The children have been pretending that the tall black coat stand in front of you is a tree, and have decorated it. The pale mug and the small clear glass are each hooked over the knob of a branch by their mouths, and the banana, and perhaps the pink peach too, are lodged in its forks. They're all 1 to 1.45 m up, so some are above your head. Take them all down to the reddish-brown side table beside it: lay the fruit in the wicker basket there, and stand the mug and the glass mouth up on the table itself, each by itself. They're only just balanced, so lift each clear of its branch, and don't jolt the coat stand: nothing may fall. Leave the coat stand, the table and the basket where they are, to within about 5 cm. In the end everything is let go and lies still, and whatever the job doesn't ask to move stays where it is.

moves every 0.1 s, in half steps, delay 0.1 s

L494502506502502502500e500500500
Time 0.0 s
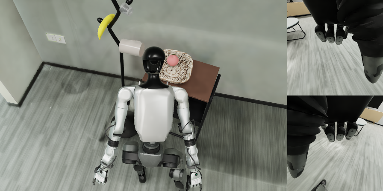C557 R575884357504598522488479597091e557819412 L438881363481591537464528411093e464810406

L478508524504512506500e498502502
L456514555509526511500e496502504
L431518591515540519500e494502506
L406514629522552530500e491504507
L387502668529562542500e487506511
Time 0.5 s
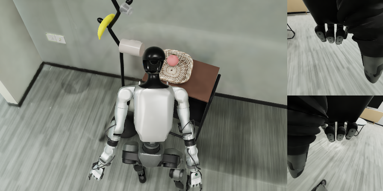C557 R575884357504598522488479597091e557819412 L430883374479587545449530419093e463810406

L379480698534568553500e487508513
L381448730539574563500e487508513
L389408750546576576500e487506513
L429424675534552555500e489504509
L447396679540552559500e489506511
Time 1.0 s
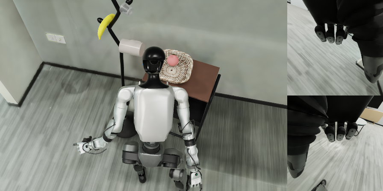C557 R575884357504598522488479597091e557819412 L406875416477562575409514461093e460811409

L461350702553558572500e487506513
L474376662542548557500e489504509
L500348656547550564500e487504511
L526312660559556575500e487504515
L529348626548546558500e489504513
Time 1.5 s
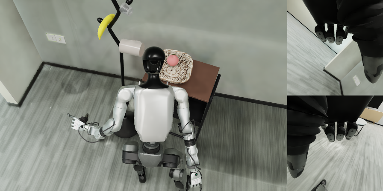C557 R575884357504598522488479597091e557819412 L399850450488528595403477494093e458812411

L552338608552548560500e489504513
L579320596559552569500e487504515
L613296593568564579500e485506519
L628316562563562575500e487506517
L628346532557558568500e487504515
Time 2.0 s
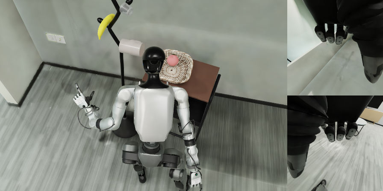C557 R575884357504598522488479597091e557819412 L417809474527487595431428510093e456813413

L620378511548552560500e489504515
L602408500538544549500e489504513
L581432494529534538500e493504512
L554454496520522526500e493502510
L530470498515512515500e495502508
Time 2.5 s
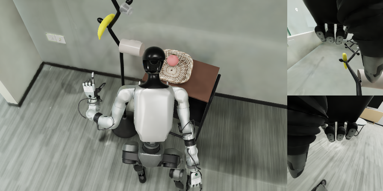C557 R575884357504598522488479597091e557819412 L436792475558480579459409507093e454813415

L516480499511508509500
L510484499508504507500
L508484501508504505500
L506484500508502505500
L508484501508504505500
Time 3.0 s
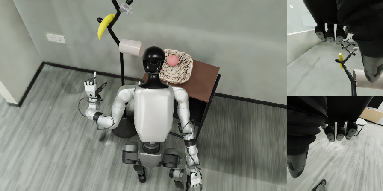C557 R575884357504598522488479597091e557819412 L437791475560480578461408506093e454813415

L506488498506502504500
L504492500
L502494500
hold
hold
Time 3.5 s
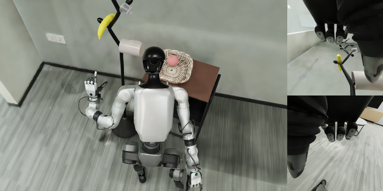C557 R575884357504598522488479597091e557819412 L438789475561479576463407504093e453814416

hold
hold
L515470535512510507484
L531442569523522514484
L546418584529526518495
L550412580525524516500
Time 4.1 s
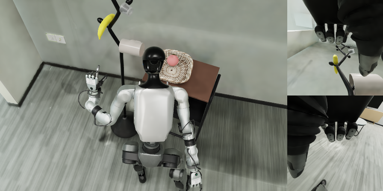C557 R575884357504598522488479597091e557819412 L442782482568476569469405497078e449814423

L555404568523522516500
L558400560521522516500
L559396549519520515500
L559392543517518513500
L558388534513516513500
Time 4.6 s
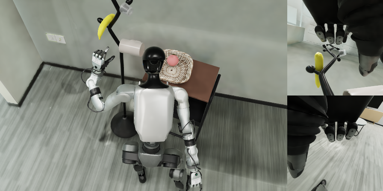C557 R575884357504598522488479597091e557819412 L455758496583476550482403483078e440809442

L554386530509512513500
L546382526503508510500
L540378523499504508500
L525374520494498506500
L511372519490492503500
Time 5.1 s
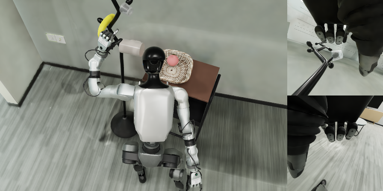C557 R575884357504598522488479597091e557819412 L468730500589482541492403476078e434793457

L489372511484484499500
L476372504480480495500
L473420508482484493500
L477468510488492493500
L485500517492496495500
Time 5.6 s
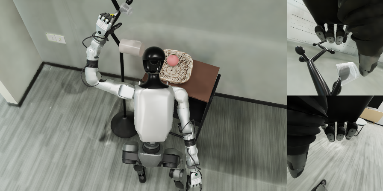C557 R575884357504598522488479597091e557819412 L469706499586488549496402483078e433772459

L490496505
L490494503
L490494501
L494496502
hold
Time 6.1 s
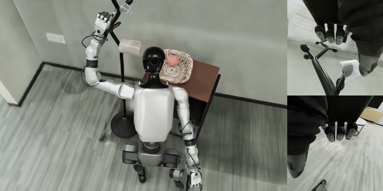C557 R575884357504598522488479597091e557819412 L467706501585488551495401486078e433772459

hold
hold
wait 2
L505500516492498503500
L508500533483494509500
L515502539481492509500
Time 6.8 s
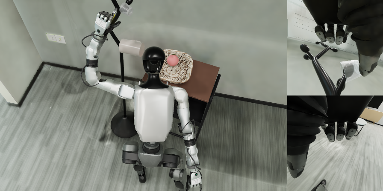C557 R575884357504598522488479597091e557819412 L467705501585490552496401486078e434771459

L517506541481494507500
L519510538484494505500
L512508527490496503500
L510510521492498499500
L515506511
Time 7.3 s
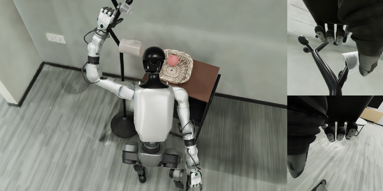C557 R575884357504598522488479597091e557819412 L470705508583498556501400496078e435768461

L517502509
L516500505
L516500505
L518502505500502502500
L516502505
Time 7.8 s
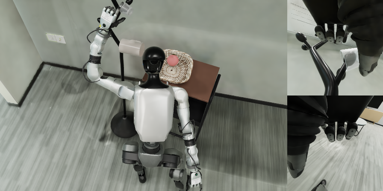C557 R575884357504598522488479597091e557819412 L473705509583498556500400497078e436768463

L510504505
L504504504
hold
hold
L504502500
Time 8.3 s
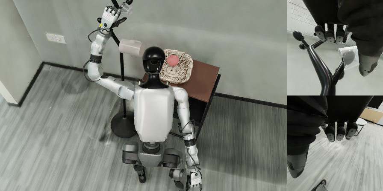C557 R575884357504598522488479597091e557819412 L475705509583499556501400496078e436768464

hold
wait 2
L506498500
L512498501
L510498501
L506500502
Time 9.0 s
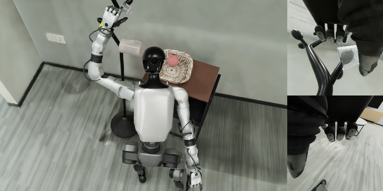C557 R575884357504598522488479597091e557819412 L476705509583499555501400497078e437768465

hold
hold
hold
hold
L500498498500500500460
L500498498500500500460
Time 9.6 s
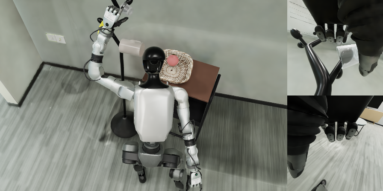C557 R575884357504598522488479597091e557819412 L476705510583499555501400497066e437768465

L500500500500500500460
L498498500500500498460
L498498498500500498460
L498498498500500498460
hold
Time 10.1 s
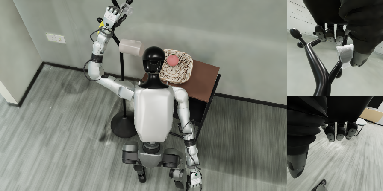C557 R575884357504598522488479597091e557819412 L477705510583500555501400497045e437768465

hold
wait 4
L506500494
L511502491
L519500483
L526496478504500500490
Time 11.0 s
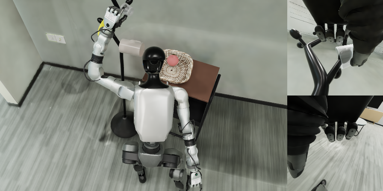C557 R575884357504598522488479597091e557819412 L478705509583499556501400497045e436768464

L534496468508502501490
L539496465512504501490
L541514467518500497490
L542530475525496494490
L525552492527484488490
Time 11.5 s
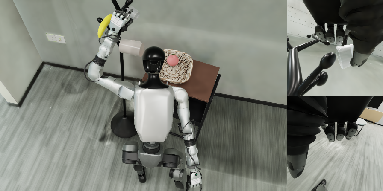C557 R575884357504598522488479597091e557819412 L486707503584495554500401490045e436770464

L502558500529478482490
L473560506528470476490
L456552499530468474490
L465526491523476484490
L461526489521476486490
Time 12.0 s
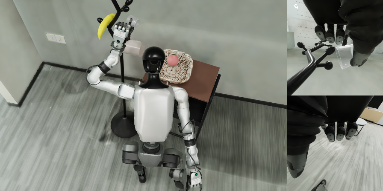C557 R575884357504598522488479597091e557819412 L483721505571475566490404474045e434779462

L453534488519474483490
L458534493515476485490
L457530485517476485490
L455538483517474485490
L455544489511474487490
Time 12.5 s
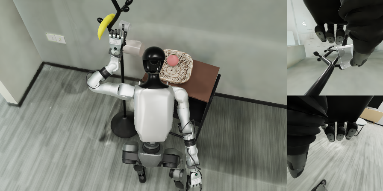C557 R575884357504598522488479597091e557819412 L471731505551460576483409463045e433788458

L457544483511474489490
L459552483509476489490
L459554483507476488490
L477534484506484494490
L485530487502486496490
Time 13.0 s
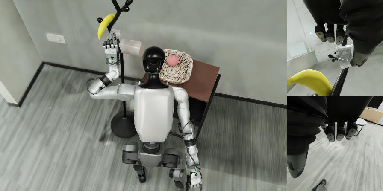C557 R575884357504598522488479597091e557819412 L460742503531453583482412456045e434796453

L487530489500488496490
L487534491498488496490
L491528489500492498490
L495522490502494498490e509526487
L497516492502496498490e511524491
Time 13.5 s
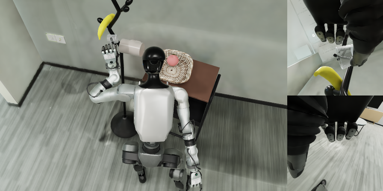C557 R575884357504598522488479597091e557819412 L456749502522453586483412456045e434800449

L498514494500496500490
L500514496498496502490
L498514496500496500490
L498514494500496498490
L500512496
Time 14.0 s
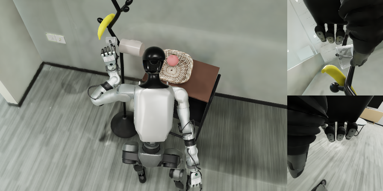C557 R575884357504598522488479597091e557819412 L455752501518453587483412456045e436803448

L504506496
L506500494
L506500496
L506500496
L506500496
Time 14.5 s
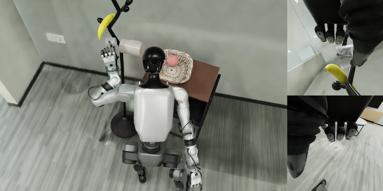C557 R575884357504598522488479597091e557819412 L454753501516454587483412456045e436804447

L504500496
L504500498
hold
hold
hold
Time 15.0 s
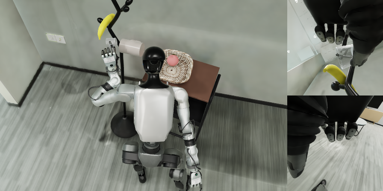C557 R575884357504598522488479597091e557819412 L455753501517453587483412456045e437805447

hold
L488526501495496492490
L478554502489490481490
L474568504488486479490
L480572501486484479490
L484578499481484481490
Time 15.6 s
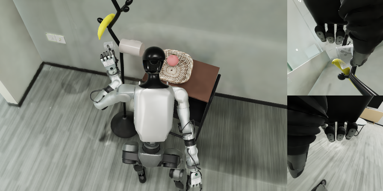C557 R575884357504598522488479597091e557819412 L451762501507457590475412460045e440809444

L488572497483486481490
L498572498483488485490e540536475
L508576499481490485490
L514580497479490484490
L532576500479496486490
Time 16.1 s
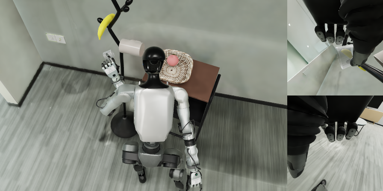C557 R575884357504598522488479597091e557819412 L449779501492470595464412469045e448818439

L544572501479500490490
L554568502479504492490
L542546501486504495490
L552536504488508497490e537516491
L564534509490514499490e540516497
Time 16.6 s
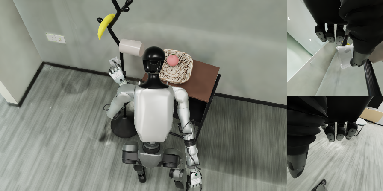C557 R575884357504598522488479597091e557819412 L457794501489485598457412482045e457822437

L577538514488518499490
L559526510492516501490
L563520513492518501490
L571516517492520503490
L585516522492524503490
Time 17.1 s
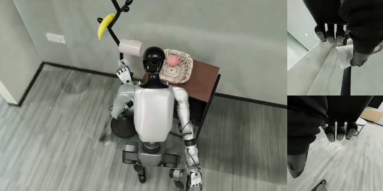C557 R575884357504598522488479597091e557819412 L470799505499492600455411493045e463825438

L565514515494518504490
L565512515496520506490e525504508
L573508515496524506490e525504512
L587502521497528508490
L567500513497522508490
